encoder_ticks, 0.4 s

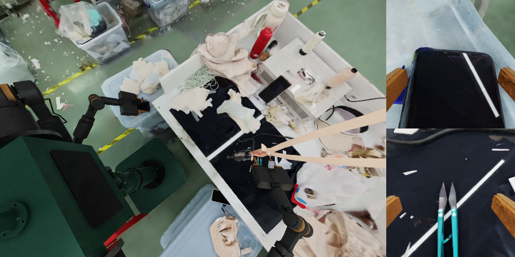R joints 151 -56 37 60 -96 55 -36, 644 -358 494, 49 51 -71, 72 -69 0, 72. L joints -60 -118 94 -141 -3 76 44, 331 337 343, 62 -29 -73, -42 -91 0, 71. Camera 368 -141 1228, 14 17 -98, 79 -62 0
3765,1406,2472,2726,957,2679,1634,72,1369,704,3120,439,2018,2912,2547,71

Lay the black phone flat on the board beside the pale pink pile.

3765,1406,2472,2726,957,2679,1634,72,1378,693,3139,397,2042,2955,2553,28
